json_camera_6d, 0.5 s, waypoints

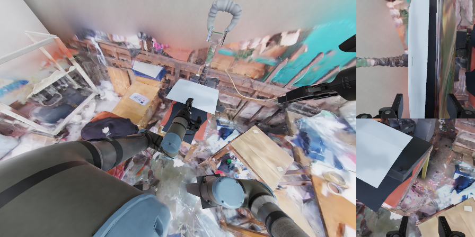R 375 -65 341, -10 9 99, 99 -6 10, 39. L 75 -90 606, 36 -62 70, -15 70 70, 58. Camera 747, 7 -56 -83
{"right": {"position": [0.375, -0.065, 0.341], "rotation": [-0.069, -0.994, 0.083, 0.993, -0.061, 0.102], "gripper": 0.039}, "left": {"position": [0.075, -0.090, 0.606], "rotation": [0.922, 0.352, -0.160, -0.146, 0.701, 0.698], "gripper": 0.058}}

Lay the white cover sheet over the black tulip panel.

{"right": {"position": [0.375, -0.065, 0.341], "rotation": [-0.068, -0.994, 0.080, 0.993, -0.060, 0.103], "gripper": 0.040}, "left": {"position": [0.075, -0.090, 0.606], "rotation": [0.926, 0.339, -0.164, -0.136, 0.707, 0.694], "gripper": 0.018}}
